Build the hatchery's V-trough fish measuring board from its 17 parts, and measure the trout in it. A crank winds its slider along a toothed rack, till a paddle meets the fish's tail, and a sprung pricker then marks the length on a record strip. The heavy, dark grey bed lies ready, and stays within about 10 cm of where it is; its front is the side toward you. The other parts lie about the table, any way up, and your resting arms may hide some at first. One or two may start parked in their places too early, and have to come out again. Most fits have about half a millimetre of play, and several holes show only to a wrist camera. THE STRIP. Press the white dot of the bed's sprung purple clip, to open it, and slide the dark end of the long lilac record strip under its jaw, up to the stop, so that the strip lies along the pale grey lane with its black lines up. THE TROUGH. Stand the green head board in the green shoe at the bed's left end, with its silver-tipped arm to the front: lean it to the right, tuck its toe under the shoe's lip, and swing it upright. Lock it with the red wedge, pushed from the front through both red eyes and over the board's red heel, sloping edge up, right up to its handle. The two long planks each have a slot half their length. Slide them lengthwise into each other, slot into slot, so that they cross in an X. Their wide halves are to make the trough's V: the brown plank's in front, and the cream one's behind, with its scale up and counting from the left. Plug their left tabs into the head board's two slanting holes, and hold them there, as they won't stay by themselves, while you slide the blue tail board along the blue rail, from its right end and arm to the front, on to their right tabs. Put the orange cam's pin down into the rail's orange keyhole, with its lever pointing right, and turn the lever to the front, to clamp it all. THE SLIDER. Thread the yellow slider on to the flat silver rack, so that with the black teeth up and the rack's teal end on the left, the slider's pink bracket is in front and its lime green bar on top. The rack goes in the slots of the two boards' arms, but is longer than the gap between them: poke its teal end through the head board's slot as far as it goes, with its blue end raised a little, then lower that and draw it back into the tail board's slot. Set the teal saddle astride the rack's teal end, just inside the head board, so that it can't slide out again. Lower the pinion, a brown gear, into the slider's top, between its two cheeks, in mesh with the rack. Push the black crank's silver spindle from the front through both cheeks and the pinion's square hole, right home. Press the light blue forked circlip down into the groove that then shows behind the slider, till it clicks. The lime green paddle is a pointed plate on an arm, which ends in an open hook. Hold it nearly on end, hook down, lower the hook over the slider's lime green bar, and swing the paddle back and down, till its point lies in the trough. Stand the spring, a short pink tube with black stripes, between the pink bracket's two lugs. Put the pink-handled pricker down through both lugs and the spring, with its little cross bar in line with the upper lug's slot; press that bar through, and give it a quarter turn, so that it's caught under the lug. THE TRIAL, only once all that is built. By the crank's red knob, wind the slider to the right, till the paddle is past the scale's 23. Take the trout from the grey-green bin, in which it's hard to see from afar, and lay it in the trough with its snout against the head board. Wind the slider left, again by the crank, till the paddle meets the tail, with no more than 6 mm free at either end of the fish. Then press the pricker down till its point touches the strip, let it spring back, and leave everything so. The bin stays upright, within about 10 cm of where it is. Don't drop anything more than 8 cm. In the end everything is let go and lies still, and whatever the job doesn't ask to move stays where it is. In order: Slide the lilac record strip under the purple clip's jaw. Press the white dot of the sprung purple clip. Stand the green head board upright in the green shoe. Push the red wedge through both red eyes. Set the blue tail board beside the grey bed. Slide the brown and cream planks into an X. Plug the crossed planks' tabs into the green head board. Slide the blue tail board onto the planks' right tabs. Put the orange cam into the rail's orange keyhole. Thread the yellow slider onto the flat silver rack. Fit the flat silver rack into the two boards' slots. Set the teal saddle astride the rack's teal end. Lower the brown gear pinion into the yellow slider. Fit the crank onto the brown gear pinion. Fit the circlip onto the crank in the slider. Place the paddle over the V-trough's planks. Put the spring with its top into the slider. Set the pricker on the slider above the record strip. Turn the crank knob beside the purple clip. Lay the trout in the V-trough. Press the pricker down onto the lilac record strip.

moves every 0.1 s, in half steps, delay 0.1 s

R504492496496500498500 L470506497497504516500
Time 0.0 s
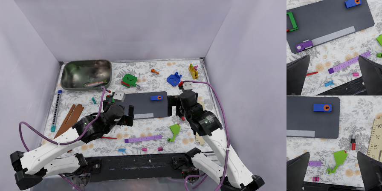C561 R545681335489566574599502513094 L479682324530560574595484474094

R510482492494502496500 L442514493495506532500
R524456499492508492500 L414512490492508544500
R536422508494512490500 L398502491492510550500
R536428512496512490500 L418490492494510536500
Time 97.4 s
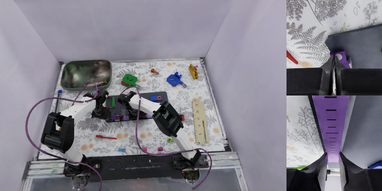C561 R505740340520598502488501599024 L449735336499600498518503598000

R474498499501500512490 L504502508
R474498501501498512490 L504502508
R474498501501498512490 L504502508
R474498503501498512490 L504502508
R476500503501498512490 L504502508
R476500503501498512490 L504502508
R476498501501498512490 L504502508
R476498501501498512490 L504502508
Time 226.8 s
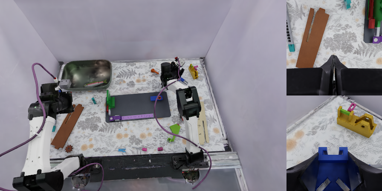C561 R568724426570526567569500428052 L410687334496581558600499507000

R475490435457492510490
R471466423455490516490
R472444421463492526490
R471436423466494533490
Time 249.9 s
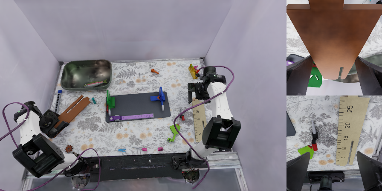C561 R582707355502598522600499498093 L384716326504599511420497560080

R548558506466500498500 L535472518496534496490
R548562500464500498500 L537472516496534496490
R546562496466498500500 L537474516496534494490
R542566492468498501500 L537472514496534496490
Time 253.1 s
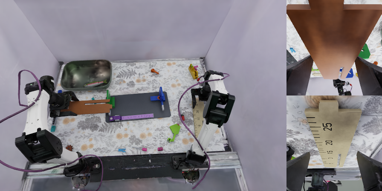C561 R595732357500599486600500496093 L408697338509599509490492599080

L504504502
hold
hold
hold
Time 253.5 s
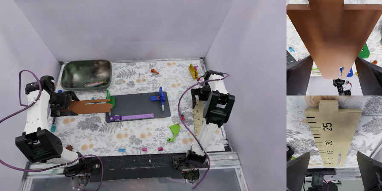C561 R595732357500599486600500496093 L409698339510599509490492599080

hold
R500508504502502498500
R498516506504502498500
R496524506
R494532502
R492532494
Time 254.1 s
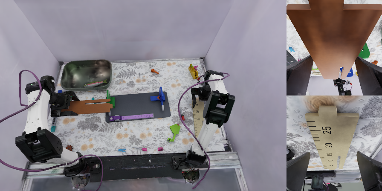C561 R596733359500599489600499495093 L409698339511599509490492599080

R493534488
R493534486
R493536486
R493536484494500502500
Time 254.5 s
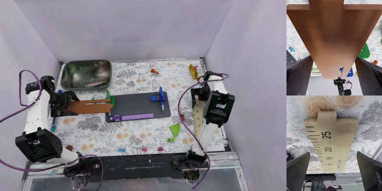C561 R596735359501600490600499495093 L409698339511599509490492599080

R493536482492500502500
R493538480492500502500
R493536480490500502500
R493532480490500502500
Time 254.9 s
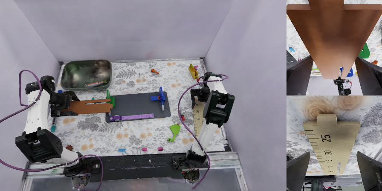C561 R596737359501600491600499495093 L409698339511599509490492599080

R493528482492500502500
R493526482492500502500
R493524482492500502500
R493522482492500502500
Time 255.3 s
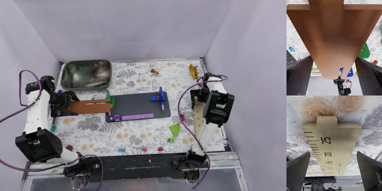C561 R596739359501600490600499495093 L409698339511599509490492599080

R493520484492500502500
R495516488494500502500
R498508494
hold
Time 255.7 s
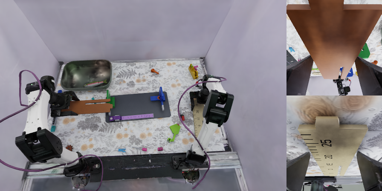C561 R595741356500599487600500495093 L409698339511599509490492599080

hold
hold
R500498502500500500460
R500498502500500500460
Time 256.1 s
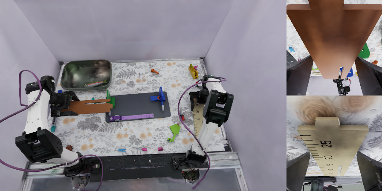C561 R595741356500599487600500495087 L409698339511599509490492599080

R500498502500500500460
R500498502500500500460
R500498502500500500460
R500498502500500500460
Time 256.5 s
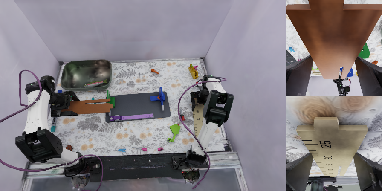C561 R595741356500599487600499495080 L409698339511599509490492599080

R498484496
R496468492496500502490
R498452496498500500490
R500434502500500500490
R500442500
R498454496
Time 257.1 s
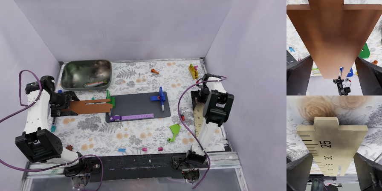C561 R595739357500599487600499495080 L409698339511599509490492599080

R497466488
R496468490
R498468492
R498468494
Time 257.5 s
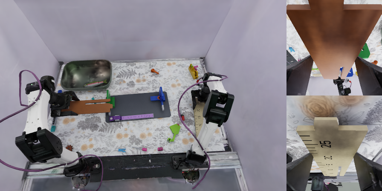C561 R595737357500599486600500495080 L409698339511599509490492599080

R498470496
R500474500
R502482502
R502492502
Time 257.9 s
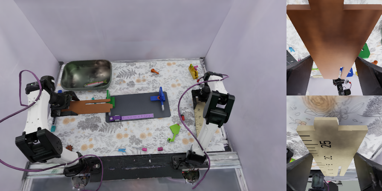C561 R595734356500599486600499495080 L409698339511599509490492599080

hold
R500506500
R500506500
R500506500
R500506500
R500506500
R500506500
R500506500
R500506500
R498484494496500502490
R495462488494500502490 L500502500498500502490
R488436489494502504490
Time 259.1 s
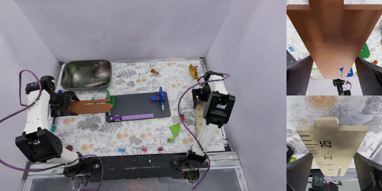C561 R595732356500599486600499495080 L409698339511599509490492599080

R484418491496504504490
R464416492500510504490
R444422491504516506490
R421438482504520508490
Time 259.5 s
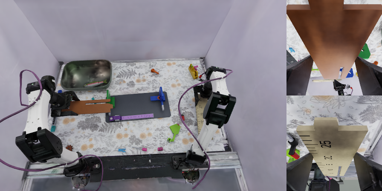C561 R594723357500599486600499493080 L409698339510599508490493599080

R407448484504524510490
R403460480504526510490
R401474469499528512490
R402484461495528514490
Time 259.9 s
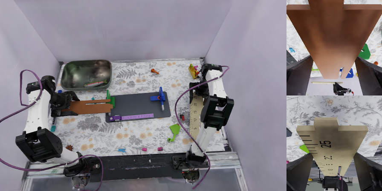C561 R583716357497599490599501485080 L409698339510599508490493599080

R402484463495530514490
R403484466497530514490
R404484464497530514490
R404484464499532514490
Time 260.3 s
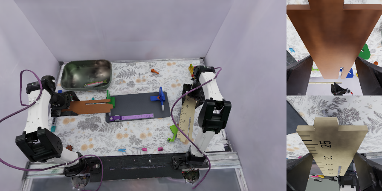C561 R569714352492599489596505474080 L409698339510599508490493599080

R403486468501532514490
R403488470503534514490
R403490472503534514490
R405494472507536516490
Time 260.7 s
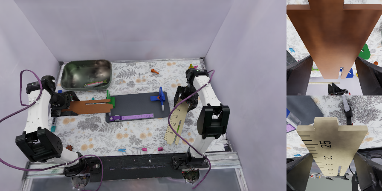C561 R557712346488599490592508463080 L409698339510599508490493599080

R405496474509536516490
R409498476511536519490
R411498482515536519490
R420500492519534519490
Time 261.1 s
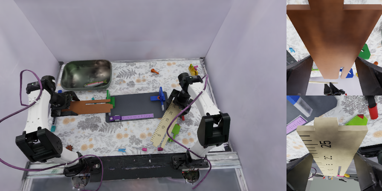C561 R545711340483598495586512451080 L409698339510599508490493599080

R428502499521532519490
R435502511525528519490
R443502517527526519490
R449500526531524519490
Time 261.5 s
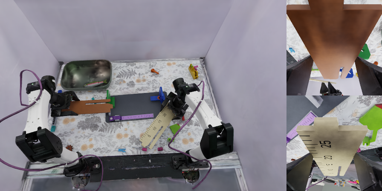C561 R537711337479598506579520442080 L409698339510599508490493599080

R454498532533522520490
R458494538535520518490
R462492544535518518490
R466490548535518518490
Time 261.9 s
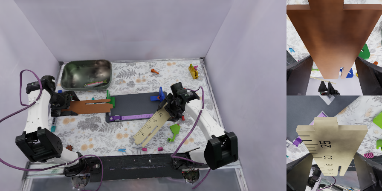C561 R532711337475595520572532438080 L409698339510599508490493599080

R470488551537516518490
R472484553539516518490
R472478553539514518490
R471472555541514518490
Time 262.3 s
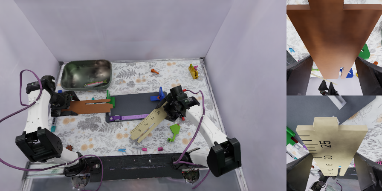C561 R529710340472590533566543438080 L409698339510599508490493599080

R471470557541514518490
R473468557541514520490
R475464557543514520490
R477460557543514522490
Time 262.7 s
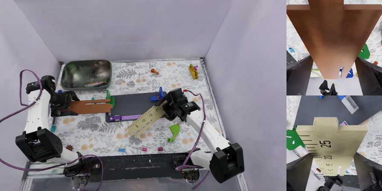C561 R527708344470583546560554441080 L409698339510599508490493599080

R477454557545514522490
R477450557545514522490
R477446557545514522490
R479444555545514524490
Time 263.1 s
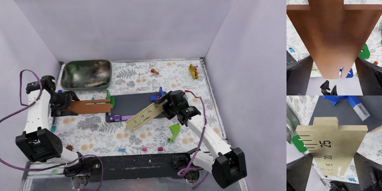C561 R526706347469575559553565446080 L409698339510599508490493599080

R482440553547514524490
R484436551547514524490
R484430551549514524490
R486426549549514526490
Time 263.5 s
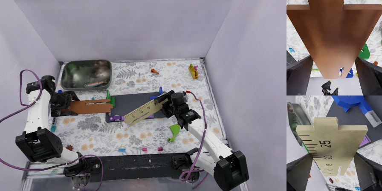C561 R526703351468564570546575452080 L409698339510599508490493599080

R488426547549514526490
R490424544549514528490
R490420542549512528490
R492416538549512530490
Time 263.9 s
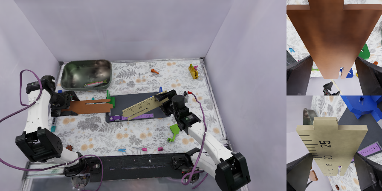C561 R526699354469552579539583460080 L409698339510599508490493599080

R494412536551514530490
R495412530551514530490
R497412526551514530490
R499412524551514532490
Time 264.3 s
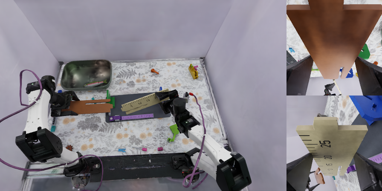C561 R526695356470539587530590470080 L409698339510599508490493599080

R503410522552514534490
R503410516552514534490
R506410510554514537490
R506412504554514539490
